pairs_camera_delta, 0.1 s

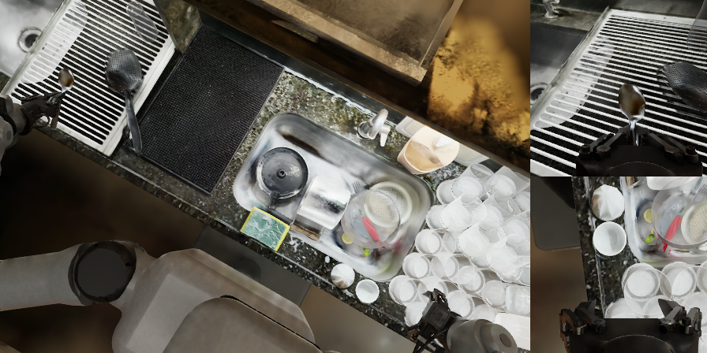R 383 342 938, 0 15 99, 58 -81 12, 89. L -593 -241 1068, 13 -53 84, 98 19 -3, 11. Camera 1103, 0 -16 -99

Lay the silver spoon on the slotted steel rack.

R: position x=-5 y=+1 z=+3 rotation rx=-0.9 ry=-0.7 rz=-1.4 | L: grip=-11
